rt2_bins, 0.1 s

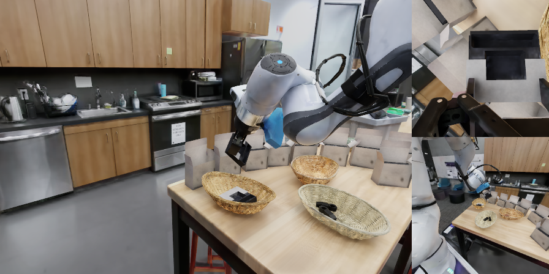R 651 91 170, 63 -18 -76, -47 70 -55, 73. Camera 77 516 423, 84 -45 -31, -47 -88 1

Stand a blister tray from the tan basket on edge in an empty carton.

0 132 126 130 139 121 121 75
